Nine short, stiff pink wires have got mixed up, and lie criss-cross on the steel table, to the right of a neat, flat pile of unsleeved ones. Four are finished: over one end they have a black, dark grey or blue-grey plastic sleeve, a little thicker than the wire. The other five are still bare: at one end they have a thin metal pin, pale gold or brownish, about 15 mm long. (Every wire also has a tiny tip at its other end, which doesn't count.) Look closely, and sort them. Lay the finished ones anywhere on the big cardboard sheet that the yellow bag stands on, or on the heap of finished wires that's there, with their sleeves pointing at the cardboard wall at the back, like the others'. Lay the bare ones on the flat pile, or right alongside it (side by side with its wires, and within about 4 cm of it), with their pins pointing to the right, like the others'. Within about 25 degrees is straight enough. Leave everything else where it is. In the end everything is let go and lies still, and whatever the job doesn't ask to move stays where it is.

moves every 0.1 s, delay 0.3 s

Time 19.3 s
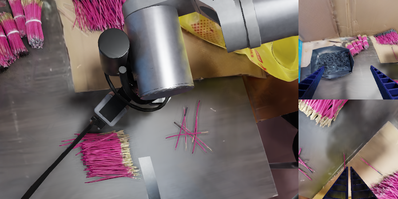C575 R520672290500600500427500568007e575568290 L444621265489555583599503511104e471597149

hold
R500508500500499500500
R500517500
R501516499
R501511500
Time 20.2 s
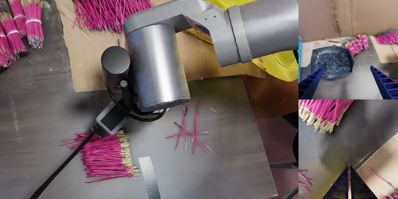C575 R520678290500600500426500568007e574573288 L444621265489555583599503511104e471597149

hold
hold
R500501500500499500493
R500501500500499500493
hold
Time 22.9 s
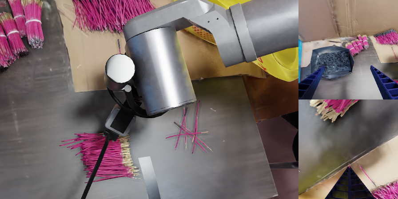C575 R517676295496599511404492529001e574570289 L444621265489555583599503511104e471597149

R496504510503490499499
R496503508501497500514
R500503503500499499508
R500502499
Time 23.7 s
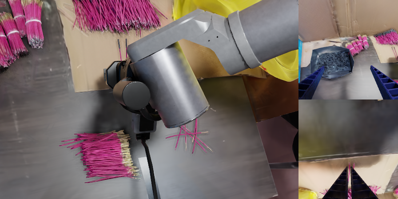C575 R515677300493598520401495491008e572566289 L444621265489555583599503511104e471597149

Re503504501
R501493498
R501486497
R508483489499508502500
R514485479497516503500
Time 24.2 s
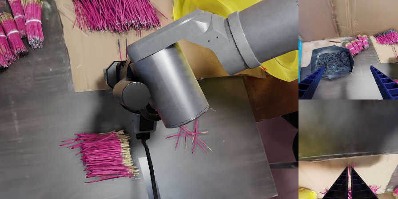C575 R516676300493598520401495490008e572565290 L444621265489555583599503511104e471597149

R517492473493529504500
R516496475491541505500
R517499475491546504500e515518502
R516499476491547503500e515519501
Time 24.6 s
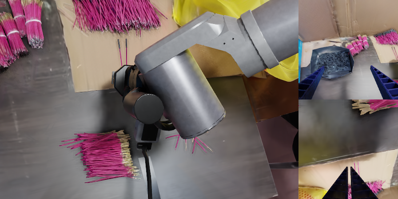C575 R520671293494598517402491517008e575564291 L444621265489555583599503511104e471597149

R516500475491547502500
R516500477492547501500
R517500475493539500500
R519500473495531499500
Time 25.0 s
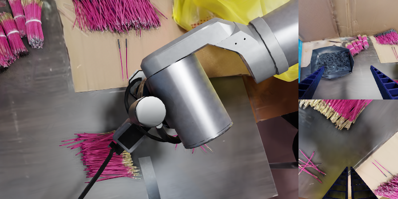C575 R527671283498600507437493578008e580569292 L444621265489555583599503511104e471597149

R521502470497516500500
R522505469499504500500
R515504481
R505502494
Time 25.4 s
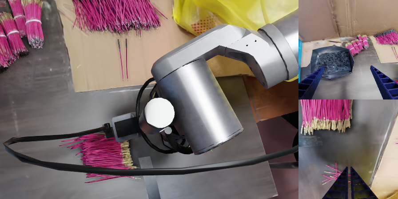C575 R536672271500600501478499598008e585574292 L444621265489555583599503511104e471597149

R500500501
hold
hold
hold
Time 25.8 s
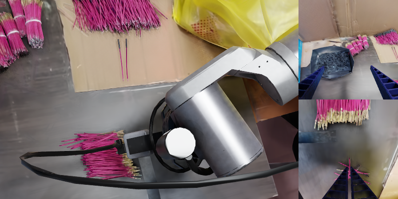C575 R538673267500600500478500598008e586575292 L444621265489555583599503511104e471597149

R501507501
R501515501500502500500
R501515500
R501511500
R500506500
R501504499
R500502499500500500492
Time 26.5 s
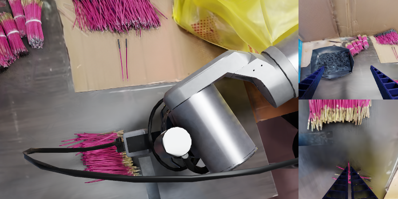C575 R538678268500600500480500598008e586577291 L444621265489555583599503511104e471597149

R500501500500500500492
hold
hold
hold
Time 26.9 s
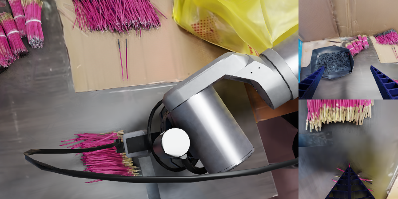C575 R538679267500600500480500598001e586578291 L444621265489555583599503511104e471597149

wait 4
R500495501
R500488501
R497478493
R494472485
R495482488
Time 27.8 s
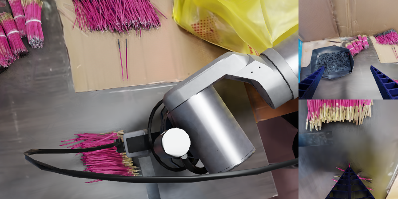C575 R539677268501600500480500598001e586577291 L444621265489555583599503511104e471597149

R497494495
hold
hold
R483497496501500503500
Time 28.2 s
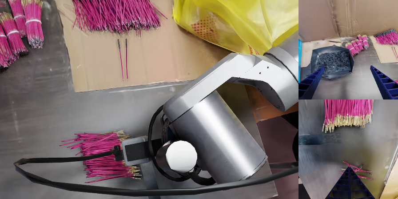C575 R537670264500600500480500598001e584574292 L444621265489555583599503511104e471597149

R467495492501501506500
R446491488503503512500
R434489486505505516500
R431491482504504515500
R434493484504504514500
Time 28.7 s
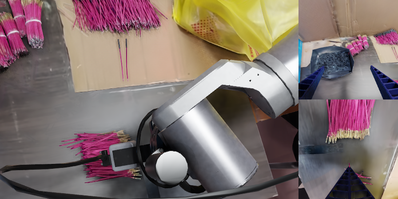C575 R525668261491600504483495598001e578575289 L444621265489555583599503511104e471597149

R454503490502503509500
R475512494501501503500
R491511500501501500514
R498505499500500500509
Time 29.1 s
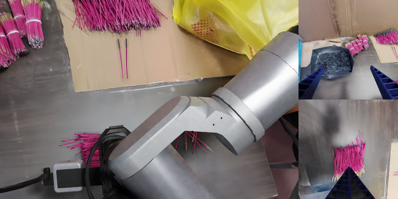C575 R499666255473596509489488599001e568578282 L444621265489555583599503511104e471597149

R501502501500500500505
hold
hold
hold
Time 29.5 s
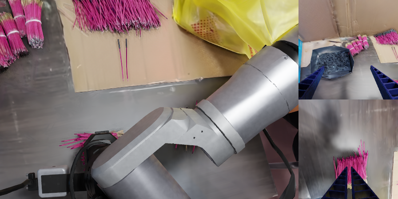C575 R497669254472596510490487599009e565579279 L444621265489555583599503511104e471597149

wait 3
R502493500
R504487499
R519484504501492498500
R534484510503484495500
R545491515505470490500
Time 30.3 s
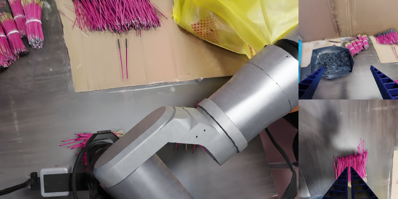C575 R500666255473596510488487598008e568577282 L444621265489555583599503511104e471597149

R549498514505457486500
R550500517504453486500
R549500517502452487500
R551504517501458489500
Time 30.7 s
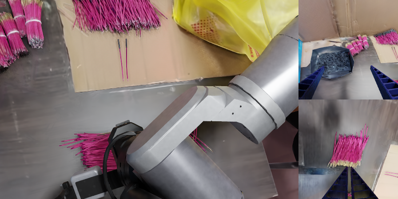C575 R516663259483598506448486584008e574570289 L444621265489555583599503511104e471597149

R553507517500465490500
R540521512499480494500
R524532507499493498500
R512523502
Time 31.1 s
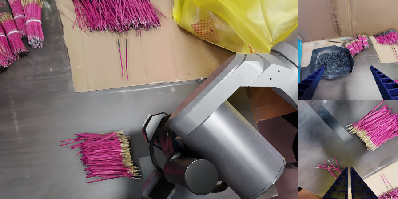C575 R538666267498600501406498533008e582564294 L444621265489555583599503511104e471597149

R505507501e506511499
Re505507499
hold
hold
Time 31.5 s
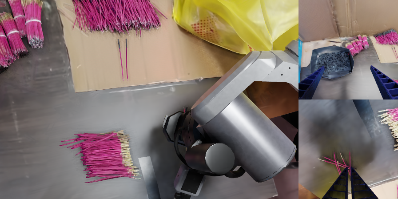C575 R543673268500600500404500529008e587565295 L444621265489555583599503511104e471597149

hold
R498507500
R497515500
R500515499
R501511500e508519496
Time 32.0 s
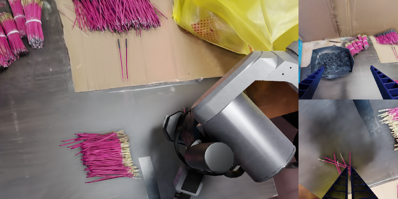C575 R542674268499600500405500530008e588568295 L444621265489555583599503511104e471597149

R501507500e510519496
R500505499
R500502500500500500492
R500502500500500500492
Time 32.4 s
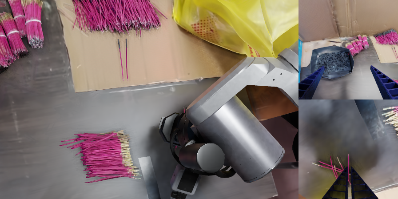C575 R542679268500600500404500529008e588572294 L444621265489555583599503511104e471597149

R501500500e501505498
hold
hold
hold
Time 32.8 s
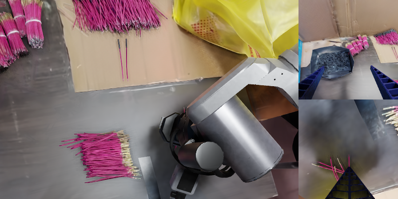C575 R542678268500600500404500529001e590574293 L444621265489555583599503511104e471597149

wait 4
R500494500
R500487500
R491479505
R483473510
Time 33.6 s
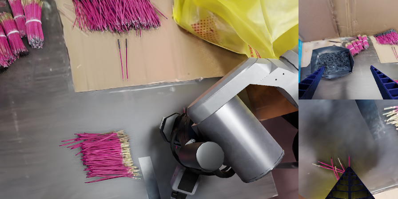C575 R543677268500600500404500529001e590572294 L444621265489555583599503511104e471597149

R486482509
R495494505
hold
hold
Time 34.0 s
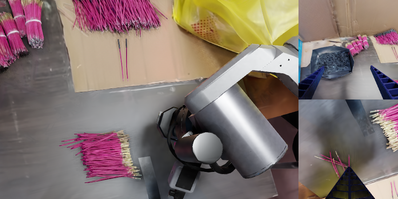C575 R539669270500600500404500529001e589569295 L444621265489555583599503511104e471597149

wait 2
R491500515503497500500
R482500529505494501500
R470500548510490503500
R464500559513486503500
R463503561514486502500
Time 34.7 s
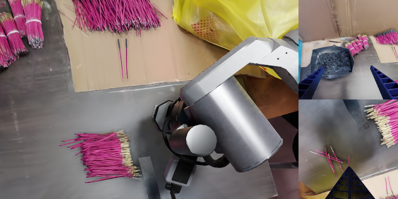C575 R536669276499600503403498525001e587568295 L444621265489555583599503511104e471597149

R464506559513488502500
R477513539508493501500
R489519522504498500500e485506492
R497515506501499500514e489503494
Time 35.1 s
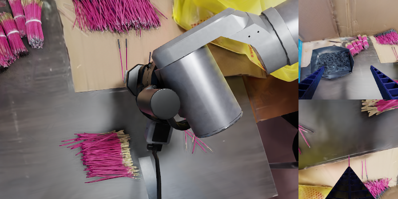C575 R521671300493598521400492503001e581567293 L444621265489555583599503511104e471597149

R499505504501500500509
R500500501501500500505
hold
hold
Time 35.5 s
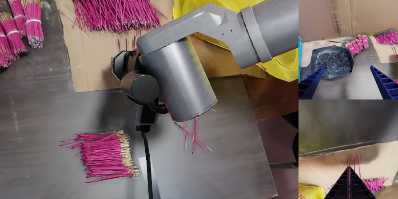C575 R518676305493597524400492501009e576568291 L444621265489555583599503511104e471597149

hold
hold
R500494498
R500487497
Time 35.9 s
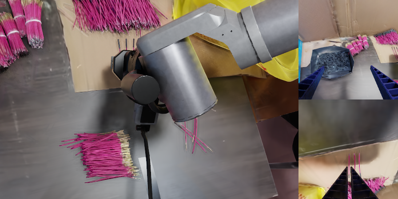C575 R518675305493597524400492501008e577567291 L444621265489555583599503511104e471597149

R507484489498509502500
R514485480497518504500
R515492477495533507500
R513497479494546510500
R512500482493552510500
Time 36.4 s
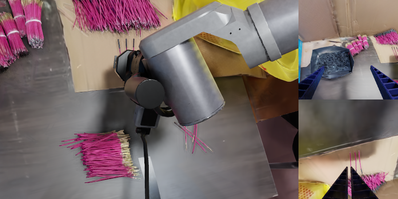C575 R521670301493597524402490515008e578566292 L444621265489555583599503511104e471597149

R511501483493552510500
R510501485494553509500
R510500485494553509500
R510500485494554508500
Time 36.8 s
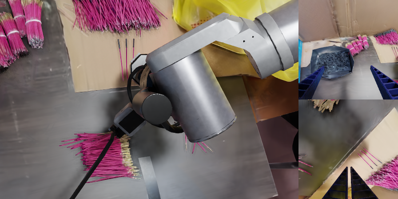C575 R527670293495598519449481584008e583571293 L444621265489555583599503511104e471597149

R511501485494554507500
R510501485494554507500
R511500485495554507500
R510500485495554506500
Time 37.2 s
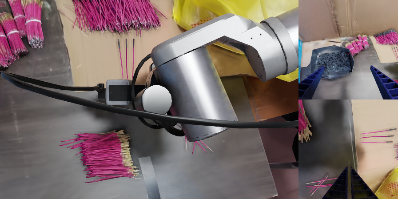C575 R531670287497599515528487595008e588578291 L444621265489555583599503511104e471597149

R510500485495554505500
R511500485496552504500e518512496
R512500484496549504500e519511496
R515501481498532502500
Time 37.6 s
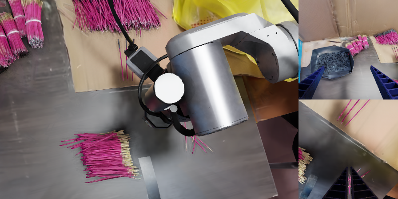C575 R536670281499599510589496545008e595584290 L444621265489555583599503511104e471597149

R517501478498518501500
R519505472499507501500
R523510471
R515508479
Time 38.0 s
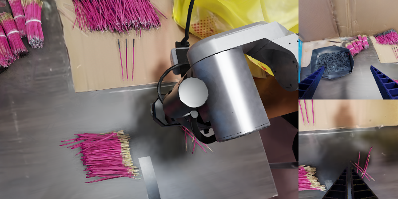C575 R541670274500600507600500505008e602588288 L444621265489555583599503511104e471597149

R506503493
hold
hold
hold
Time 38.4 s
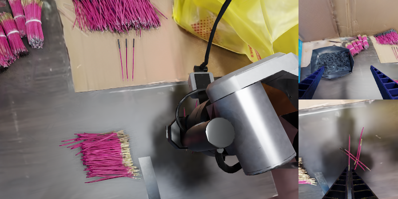C575 R546673266500600507600500504008e606591286 L444621265489555583599503511104e471597149

R501508500500502500500
R501516499
R501516498
R500511498
R500506499
R501504499
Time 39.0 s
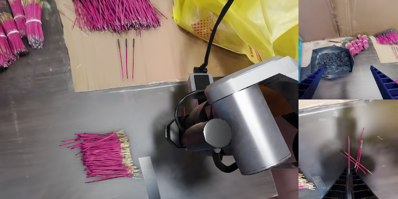C575 R546677266500600508600500502008e606592285 L444621265489555583599503511104e471597149

R500502499500500500492
R500502499500500500492
R502502499
R502501499
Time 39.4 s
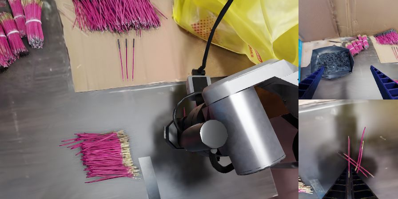C575 R546678266499600508600501502001e606593284 L444621265489555583599503511104e471597149

R502501499
R502502499
R502502499
R502501499
R502501499
R502501499
R502501499
R502502499
R502502499
R502501499
R502501499
R502501499
R502501499
R501501499
R501495499
R502489499
R489479499
R478472500
R481480500
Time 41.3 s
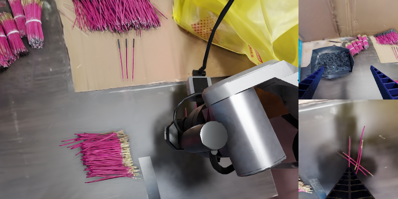C575 R547676265501600507600499502001e604592285 L444621265489555583599503511104e471597149

R492493501
R498498500
R498499500
R498499500
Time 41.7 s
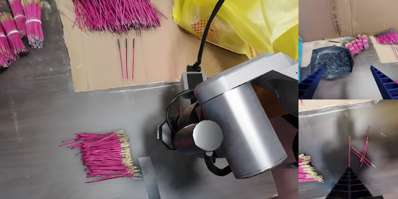C575 R542670265500600507600500502001e601591286 L444621265489555583599503511104e471597149

R498499500
R498499501
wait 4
R490499497499492500500
R480498493499483499500
R476498493499466499500
R476499493499453499500
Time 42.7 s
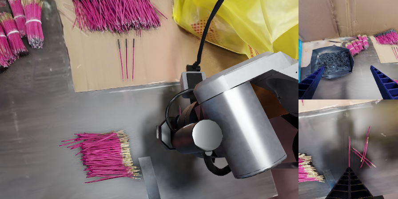C575 R540670265499600507600500507001e598590286 L444621265489555583599503511104e471597149

R475499494500449500500
R474498493500448500500
R475498494501448500500
R474499494502448501500
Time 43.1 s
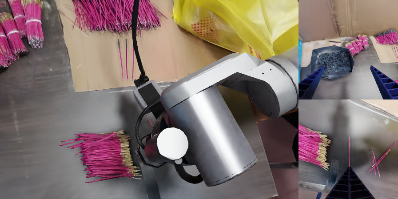C575 R529669261496600503576501565000e587585286 L444621265489555583599503511104e471597149

R475501494502457501500
R475503494501467501500e474487492
R481510496501482500500e480494491
R486515499501495500500
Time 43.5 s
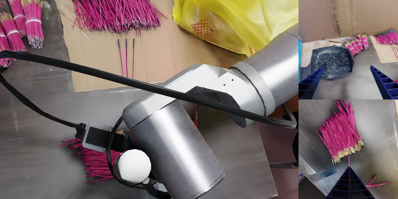C575 R518668258493600501512500599000e574580285 L444621265489555583599503511104e471597149

R494511500500500500514
R500505501500500500509
R502502501501500499505
R502502501
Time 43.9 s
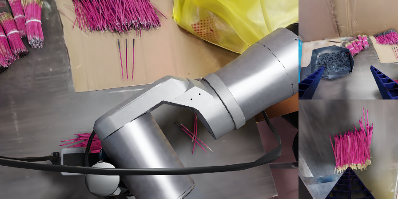C575 R511672256492600499497500600007e568579281 L444621265489555583599503511104e471597149

hold
hold
hold
R501493501
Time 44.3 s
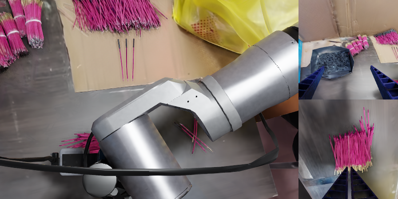C575 R511672256493600500497500600008e567579281 L444621265489555583599503511104e471597149

R501486500
R513484508500492500500
R527485517501484500500
R534492523503471498500
R535498520504459497500
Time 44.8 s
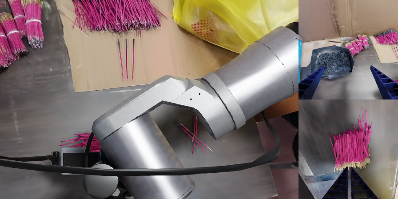C575 R514668257493600500492500600008e570577284 L444621265489555583599503511104e471597149

R534500520504456496500
R534500521504455496500
R533500521504455496500
R534501521504455495500
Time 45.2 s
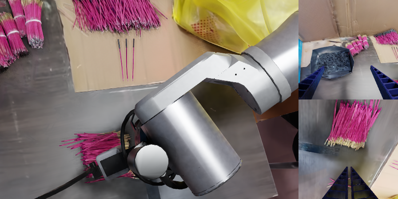C575 R528667267497600502442496581008e579570291 L444621265489555583599503511104e471597149

R536502522502462496500
R540504525501470496500
R534515521501485497500
R526526515501496499500e529521500
